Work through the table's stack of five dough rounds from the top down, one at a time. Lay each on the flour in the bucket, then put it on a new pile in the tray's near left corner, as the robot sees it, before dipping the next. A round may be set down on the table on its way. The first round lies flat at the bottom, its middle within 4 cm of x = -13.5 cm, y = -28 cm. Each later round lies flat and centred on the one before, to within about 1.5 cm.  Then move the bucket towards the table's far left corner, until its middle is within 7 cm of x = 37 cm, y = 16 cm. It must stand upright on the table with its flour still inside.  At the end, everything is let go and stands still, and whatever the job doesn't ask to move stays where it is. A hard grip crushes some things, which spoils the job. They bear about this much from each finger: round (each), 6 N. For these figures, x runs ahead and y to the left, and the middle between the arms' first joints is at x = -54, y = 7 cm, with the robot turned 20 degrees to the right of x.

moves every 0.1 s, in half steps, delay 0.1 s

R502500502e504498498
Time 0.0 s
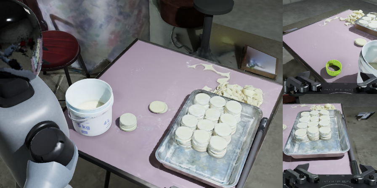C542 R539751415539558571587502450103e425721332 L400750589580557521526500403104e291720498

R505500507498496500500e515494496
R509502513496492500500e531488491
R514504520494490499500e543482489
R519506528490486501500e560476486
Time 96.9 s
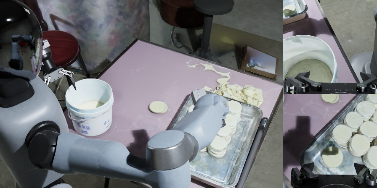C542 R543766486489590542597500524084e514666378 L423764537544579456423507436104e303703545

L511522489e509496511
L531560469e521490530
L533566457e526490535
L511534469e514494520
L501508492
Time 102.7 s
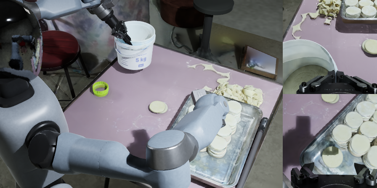C542 R543766486489590542597500524084e514666378 L489758624559579487465511407004e369696583

L554508562500482498496e573508498
L545506551502484498496e561508496
L534506540500488500496e549506495
L523504529500492500496e539504494
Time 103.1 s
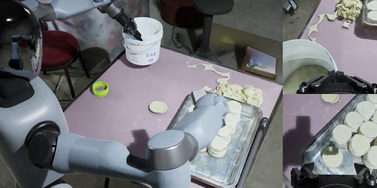C542 R543766486489590542597500524084e514666378 L502760635562579495477512403004e384698583

L512502519e520502498
L502500514e506500499
L499498508
hold
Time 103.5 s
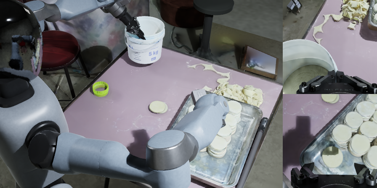C542 R543766486489590542597500524084e514666378 L505761639562579497480512403004e390699582

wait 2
L500522502e498510500
L500566502e502528500
L498582500e502534498
L496548500e498518500
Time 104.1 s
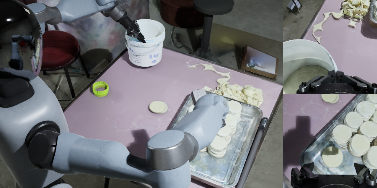C542 R543766486489590542597500524084e514666378 L506766639562578497480512403004e390701582

L500508502
L502496504
hold
hold
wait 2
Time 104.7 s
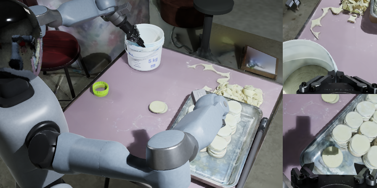C542 R543766486489590542597500524084e514666378 L505772639562579497480512403004e390703582

hold
L500504500
L500508500
L500512498
L498514498
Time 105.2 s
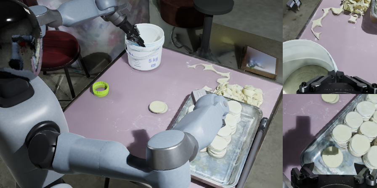C542 R543766486489590542597500524084e514666378 L505772639562579497480512403004e390703582

L498514500
L498516498
L496516498
L496514498
